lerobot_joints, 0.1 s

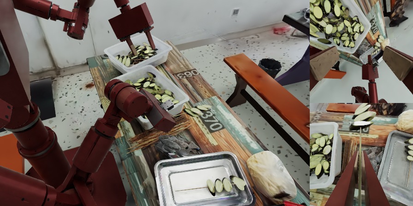R joints 125 -84 -108 -105 9 92 15, 452 -208 163, 62 11 -77, 12 -99 -5, 3. L joints 21 104 -42 -86 -44 102 -120, 447 27 310, 24 -44 -87, 69 -55 47, 73. Camera 207 -660 751, 27 65 -71, 92 -39 -1
{"right_j1.pos": 125.0, "right_j2.pos": -84.4, "right_j3.pos": -107.8, "right_j4.pos": -105.2, "right_j5.pos": 8.5, "right_j6.pos": 92.4, "right_j7.pos": 15.2, "right_grip.pos": 4, "left_j1.pos": 20.9, "left_j2.pos": 103.5, "left_j3.pos": -42.3, "left_j4.pos": -86.5, "left_j5.pos": -44.1, "left_j6.pos": 101.5, "left_j7.pos": -120.0, "left_grip.pos": 99}

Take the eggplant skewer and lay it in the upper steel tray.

{"right_j1.pos": 117.6, "right_j2.pos": -77.1, "right_j3.pos": -105.2, "right_j4.pos": -109.6, "right_j5.pos": 1.7, "right_j6.pos": 88.7, "right_j7.pos": 25.8, "right_grip.pos": 1, "left_j1.pos": 21.1, "left_j2.pos": 103.4, "left_j3.pos": -42.2, "left_j4.pos": -86.4, "left_j5.pos": -44.2, "left_j6.pos": 101.5, "left_j7.pos": -119.9, "left_grip.pos": 100}
